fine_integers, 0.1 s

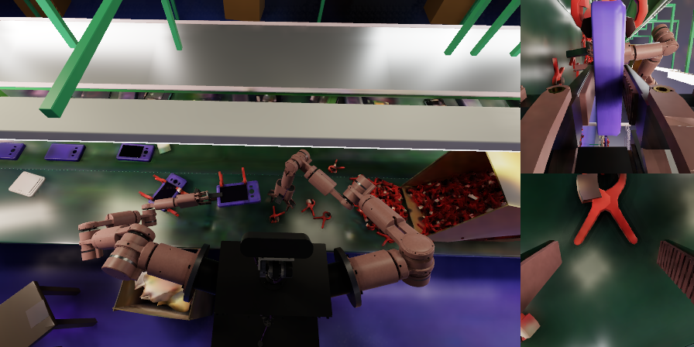R 346 -54 46, -14 8 -99, 50 87 0, 80. L 338 234 165, 18 -98 0, 0 0 100, 22. Camera -129 31 1253, 48 1 -88, 3 -100 0
34603,-5431,4591,-7706,-28857,-690,8040,33822,23446,16474,15641,1456,1377,2186

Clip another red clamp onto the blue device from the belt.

34249,-5436,3708,-7642,-28769,-726,8138,33819,23433,16477,15641,1452,1383,0
